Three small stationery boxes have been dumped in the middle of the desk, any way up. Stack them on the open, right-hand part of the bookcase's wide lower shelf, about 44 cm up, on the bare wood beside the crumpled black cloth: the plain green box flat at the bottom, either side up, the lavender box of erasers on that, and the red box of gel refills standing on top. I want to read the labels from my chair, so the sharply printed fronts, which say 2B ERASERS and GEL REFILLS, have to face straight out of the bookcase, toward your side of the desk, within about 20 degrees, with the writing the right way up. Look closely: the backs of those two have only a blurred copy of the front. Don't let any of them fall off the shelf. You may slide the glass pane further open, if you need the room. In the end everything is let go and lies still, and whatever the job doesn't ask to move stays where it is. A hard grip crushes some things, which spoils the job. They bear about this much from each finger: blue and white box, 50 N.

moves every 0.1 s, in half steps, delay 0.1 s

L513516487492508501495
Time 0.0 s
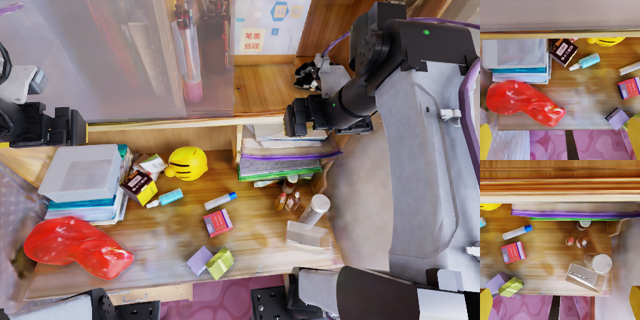C553 R544583337491589545599502515093 L419582320493588547599501514093

L526532476484516503495
L553564462470530503491
L574582450461542505491
L587600445453552504491
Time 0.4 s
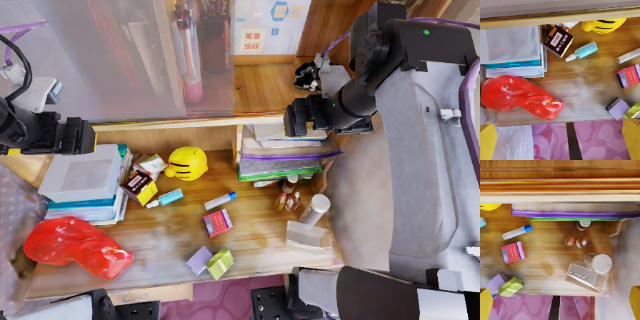C553 R544583337491589545599502515093 L426591319498593537600501502082

L589604443449558506491
L585608449447560508491
L582614457443562509491
L579624465439562513491
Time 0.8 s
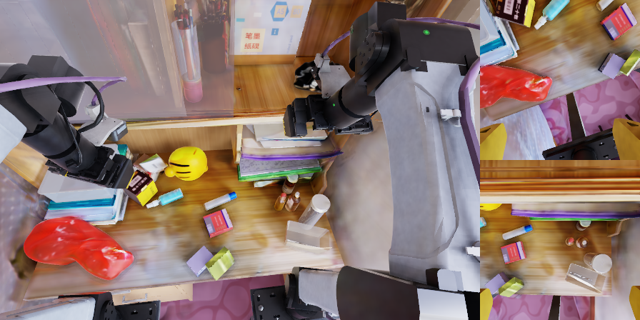C553 R544583337491589545599502515093 L442608313504599512595500470069

L579628468441564515491
L579626470448564518491
L577624472454566518494
L577624468458564517500
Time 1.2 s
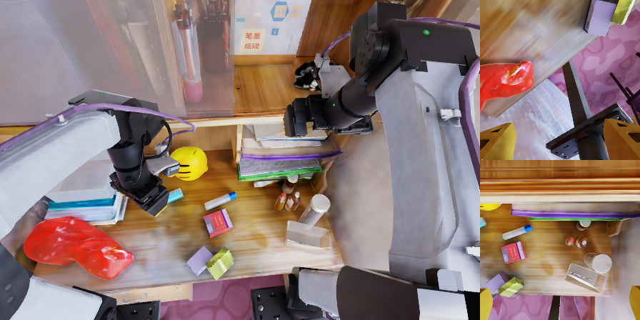C553 R544583337491589545599502515093 L457629308494598481579493440056

L579626465461562515500
L582624461461550505500
L586622457460542497500
L591614466459522483500
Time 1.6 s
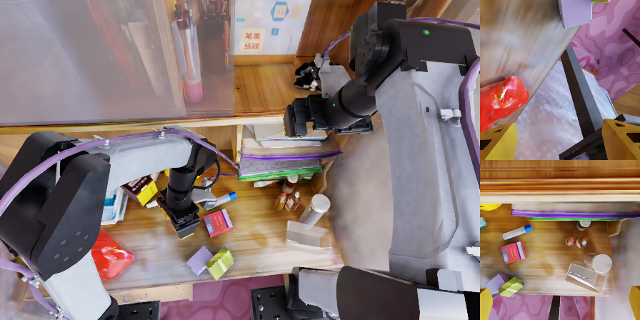C553 R544583337491589545599502515093 L470650304480592466559484421056

L605608473456506470500
L614594508462486455500
L620582534468472445500
L603572539472468447500
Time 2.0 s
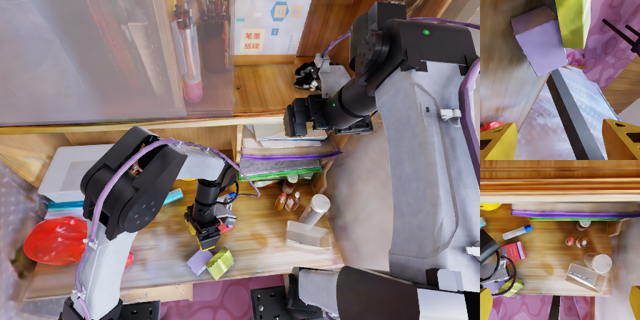C553 R544583337491589545599502515093 L485670304493587452555463425056

L583564535474468454500
L555548511475478468500
L537534491478486476500
L524512480481492484500
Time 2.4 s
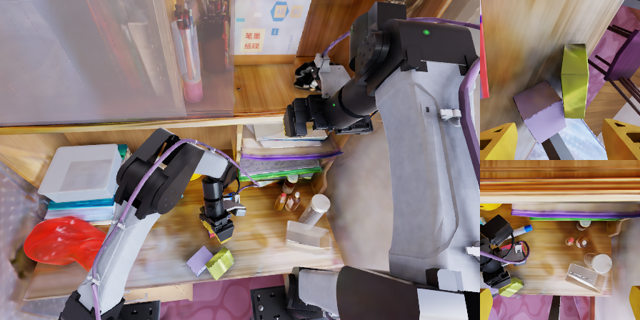C553 R544583337491589545599502515093 L494681310513583446557449435056

L516498481485494489500
L510494481485496493500
L506494480484498495500
L504494480484498497500
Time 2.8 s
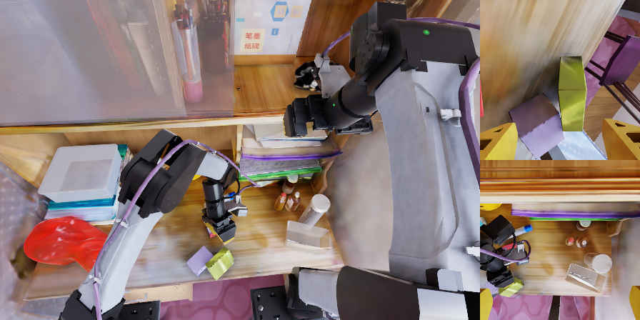C553 R544583337491589545599502515093 L496681310516583446556447436056

L502494480484498497500
L500492480486498497500
L498490482488498499500
L495492488492500501500
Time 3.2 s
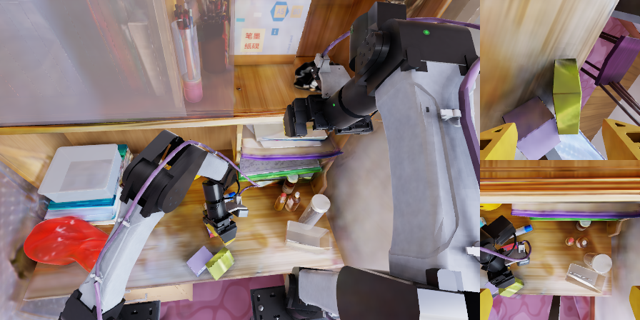C553 R544583337491589545599502515093 L497681309519580443555443439056

L495494492494500501500
L494498496
hold
hold
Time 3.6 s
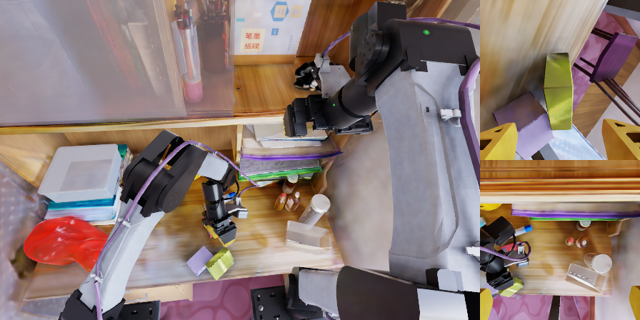C553 R544583337491589545599502515093 L497681307519578441555442440056

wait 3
L506520495500496498500
L513536489499490494500
L518550477499490494500
L519556469500492496500
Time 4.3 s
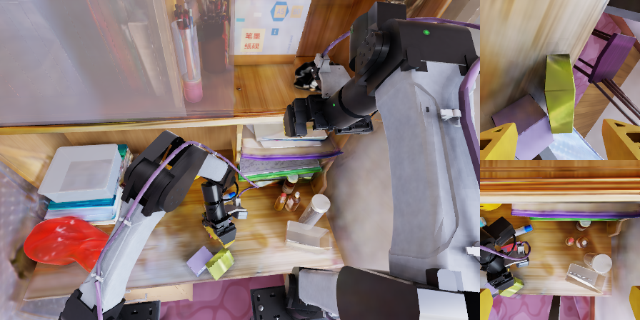C553 R544583337491589545599502515093 L497684306521577440555440442056

L519552463500496500500
L519548461
L519538467502498500500
L514528477
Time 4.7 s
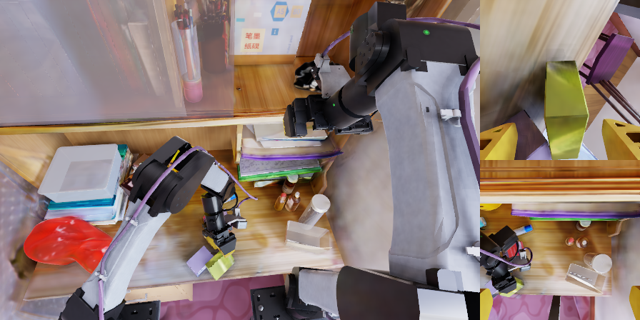C553 R544583337491589545599502515093 L497690300520576438556439444056

L513518493
L510512497
L508508495502496500495
L506508495502496500495
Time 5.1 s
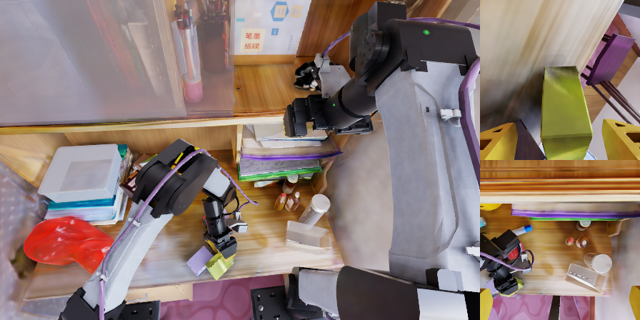C553 R544583337491589545599502515093 L498691300521576439556439443054

L507508493500498500491
L507508493500498500491
L506506495500498500491
L504504496502498500491
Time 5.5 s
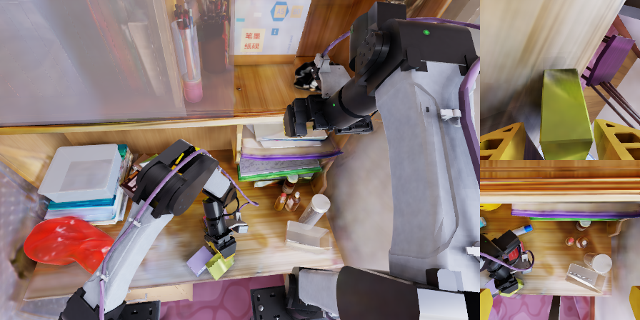C553 R544583337491589545599502515093 L499692299521576439556439444042

L502502498502498500491
L500500500500500500491
L502498504502500500491
L502496504502500500491
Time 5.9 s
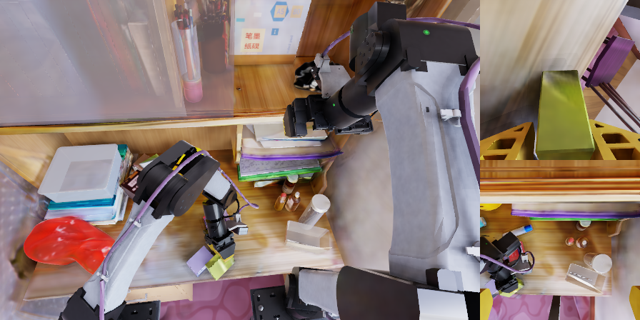C553 R544583337491589545599502515093 L499693298521576439557439444028

L502498504502500500491
L502498504502502500491
L500498504502502500492
L500498504502502500495
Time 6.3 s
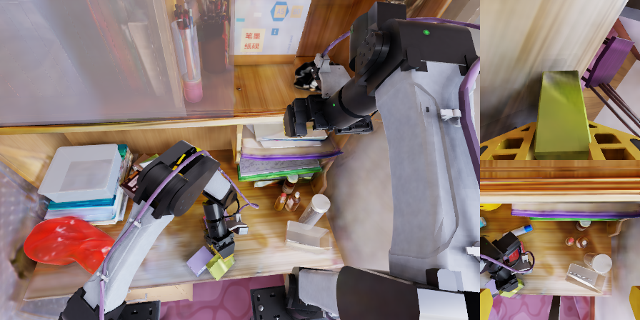C553 R544583337491589545599502515093 L499693298522576439557439444023

L500498504500500500495
L500498504500500500506
L500498504
L500498504
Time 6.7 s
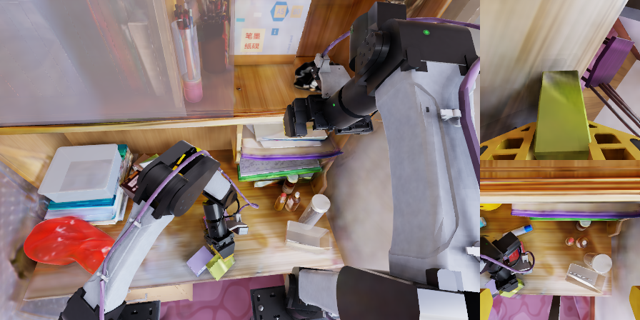C553 R544583337491589545599502515093 L499693298522576439557439444023

hold
hold
hold
hold
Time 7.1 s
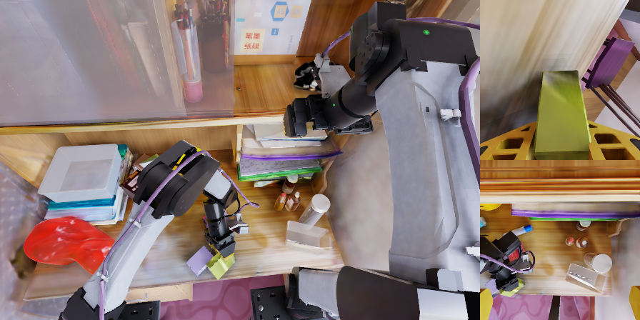C553 R544583337491589545599502515093 L499692299522577440557440444023

L498498498
L498498498
L498498498
L498500498
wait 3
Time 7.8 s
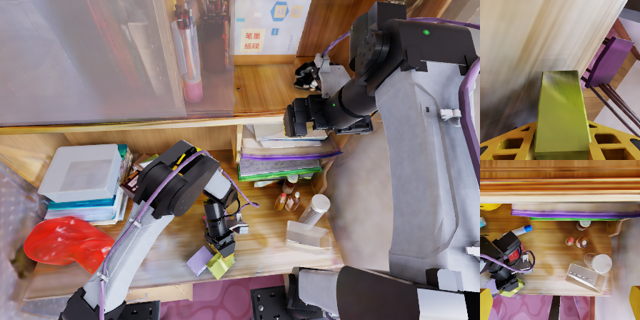C553 R544583337491589545599502515093 L499692299522576439557439444023

L496486496498502502500
L495470492498502504500
L496454496498498506500
L500438502499494506500
L505408516507482507500
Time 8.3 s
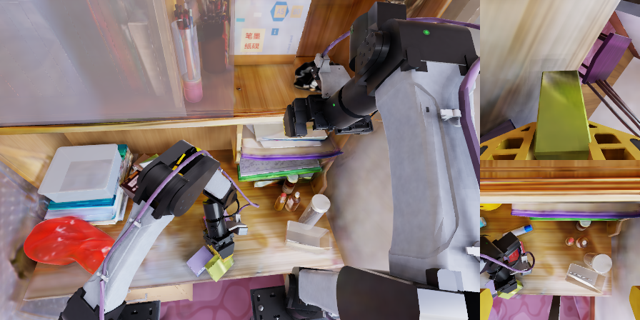C553 R544583337491589545599502515093 L498690297520575436559439447023

L508382527515472509500
L503356534521456510500
L501344536525444510500
L494340542530428506500
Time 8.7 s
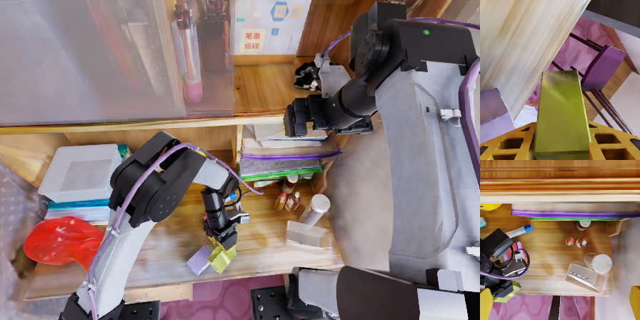C553 R544583337491589545599502515093 L500671301527581448567445450023

L492340547532418501500
R494498503502496504500 L493348554535412491500
R485494507505494506500 L499354564538408481500
R458492500510482519500 L500358570537408471500
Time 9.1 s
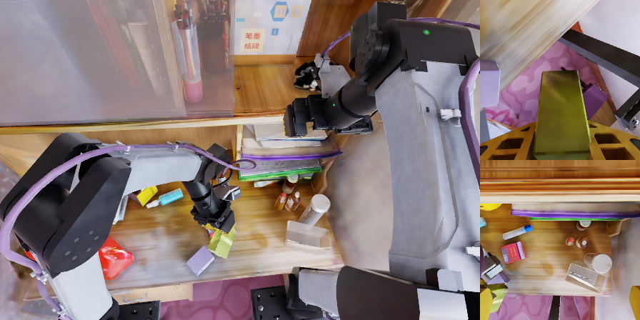C553 R544583337491589545599503515093 L498645305543587474582451471023

R430488492518470530500 L502358576535408463500
R396488467526454544495 L501354578532410453500
R370480447536440553495 L499346580531412444500
R357480432537432557494 L495340578529418438500
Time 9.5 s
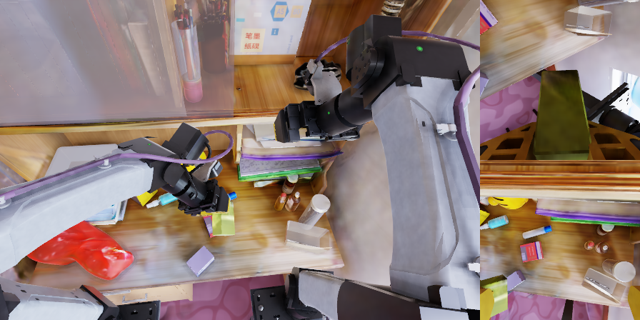C553 R533586332470583546594518529089 L496626312560580507580440499023

R355480430537428557500 L492334576530424432500
R373486437532434553500 L488346569527436436500
R390492445526440546500 L487358563527446440500
R419488459521452536500 L490382553524462450500
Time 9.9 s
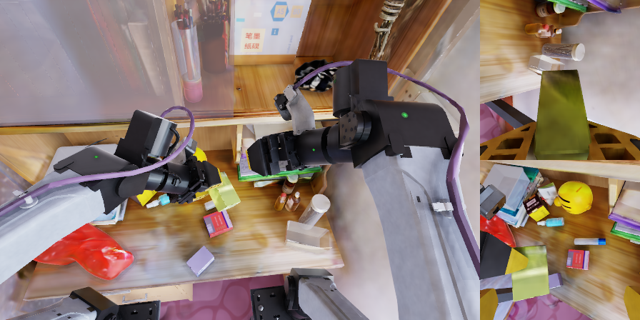C553 R515588320438567540574534557085 L493608319570563534560422519024

R438488471518462528500 L492402544523472460500
R459482483514476519500 L499424534525482470500
R473482490513484513500 L504436526524490476500
R483480493511488509500 L504442522526494480500
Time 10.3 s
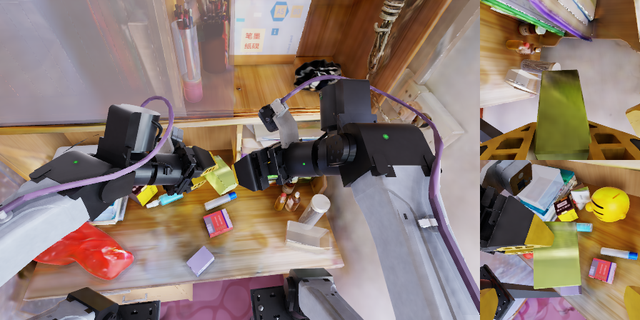C553 R509589317428560534564538567085 L492603322571556542550417525024

R486484495509490509500 L504442520526496482500
R487486493509492507500 L504444520525496484500
R488486495509492507500 L504444518527498484500
R490488495508494505500 L504446518525498486500
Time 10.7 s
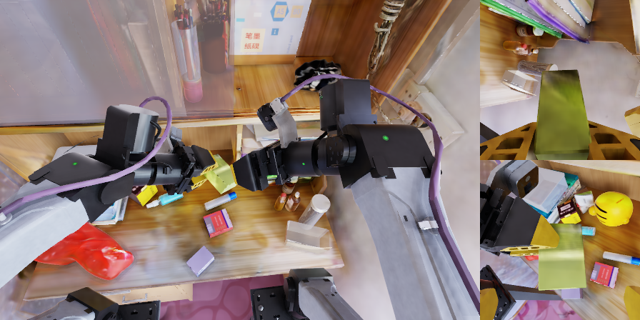C553 R508588317426558534562538569085 L492601322572554544548416525024

R494492496504496504500 L506454519523500488500
R496498498 L509464517519500492500
L507474515515500493500
L505482510510500497500
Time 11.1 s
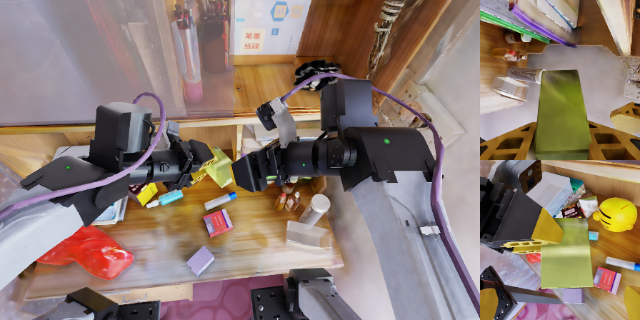C553 R507586316424556534560538571085 L492597324574548548544412519024

L503488506506500499500
L502494502
hold
hold
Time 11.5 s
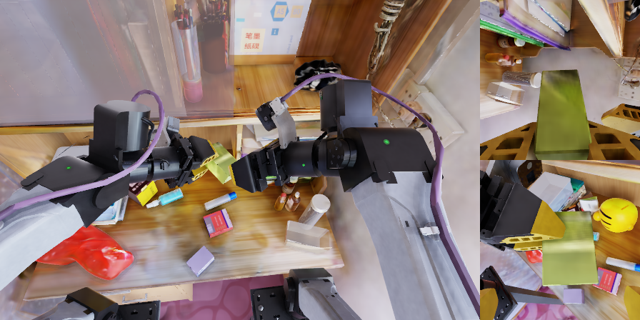C553 R507586316424555534559538571085 L492596325574546549543411517024

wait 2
R505500508504500502500
R510500519508502505500
R504516524508504505500
R496530528504506504500
R482530527502504504500
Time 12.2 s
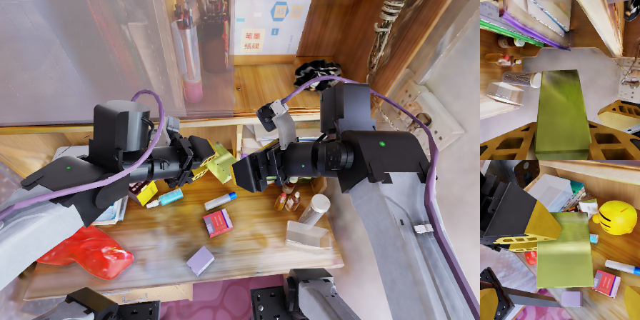C553 R507590318423554535559537572085 L492596325574546549543411517024

R474520526504504504500
R469512530506506502500
R471514532504508500500
R472518528502508498500
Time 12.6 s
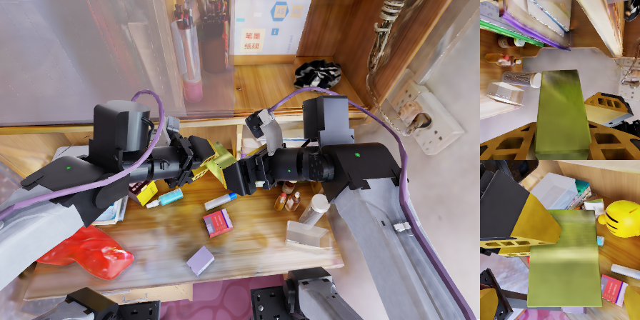C553 R501594319421552532555539574085 L492596325574546549543411517024

R472522526500508498500
R482522523498508498500
R490518523498510498500
R500510524498510496500
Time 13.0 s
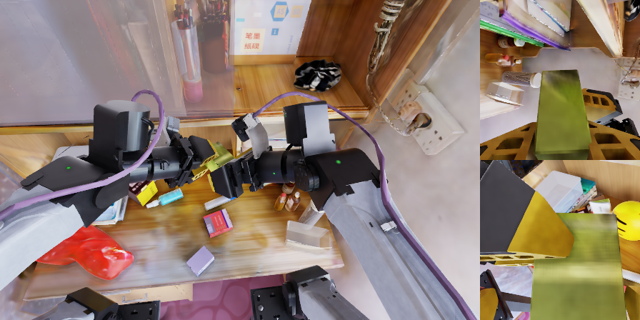C553 R497597319420551531554539575085 L492596325574546549543411517024

R502506520498510496500
R504506520498508496495
R504506518498508496495
R504506518498508498491
